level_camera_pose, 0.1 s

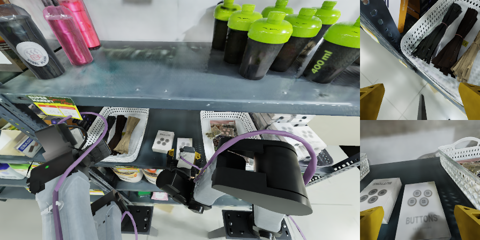R 20 529 289, 7 19 98, 99 9 -9, 87. L -331 448 234, -41 75 52, 79 0 61, 93. Camera 584, 0 74 67, 100 0 0
R505632322507519598599509491087 L417612308459575552579500561093

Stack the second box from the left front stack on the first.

R503632323504522597600500496087
